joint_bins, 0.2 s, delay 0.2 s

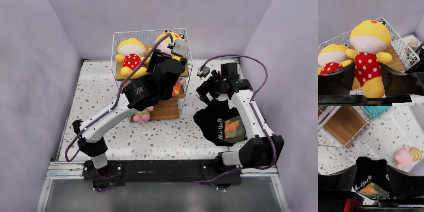R joints 5 79 74 -49 -21 -39, 334 -236 215, 51 40 -76, 73 -66 14, 88. L joints -64 103 129 -44 -57 2, 314 -13 466, 98 -10 -17, -15 -95 -29, 64. Camera -150 6 980, 47 0 -88, -1 -100 -1

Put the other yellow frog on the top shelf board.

128 128 128 128 128 128 255 128 127 126 129 128 129 72
